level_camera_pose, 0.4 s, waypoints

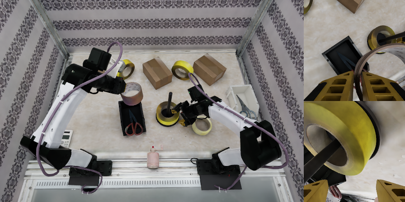R 119 872 401, -55 83 12, 57 48 -67, 52. L -135 656 439, 39 84 37, 89 -24 -40, 7. Camera 961, -1 87 49, 100 1 0
R530718350445583512557548433052 L466664360539584537589476460007

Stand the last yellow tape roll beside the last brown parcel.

R527726352443581514556550434053 L466664360539584537589476461000
